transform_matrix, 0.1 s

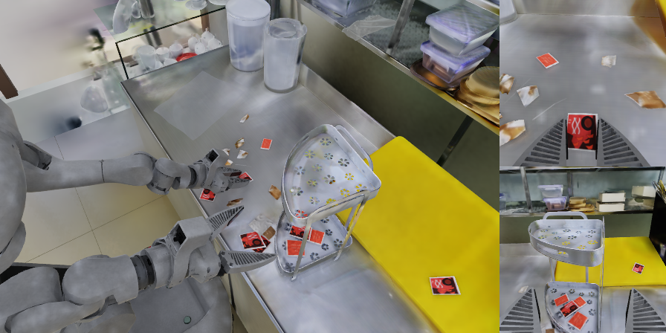R 330 -258 318, 92 0 -38, -2 -100 -3, 119. L 502 78 17, 77 6 -64, 8 -100 0, 40. Camera 126 -553 983, 34 53 -78, 84 -54 0
right matrix: 0.383 -0.018 0.924 0.330 -0.036 -0.999 -0.005 -0.258 0.923 -0.031 -0.383 0.318; gripper: 0.119
left matrix: 0.638 0.077 0.766 0.502 0.051 -0.997 0.057 0.078 0.768 0.003 -0.640 0.017; gripper: 0.040

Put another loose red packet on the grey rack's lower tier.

left matrix: 0.639 0.068 0.766 0.502 0.045 -0.998 0.051 0.076 0.768 0.002 -0.640 0.019; gripper: 0.034
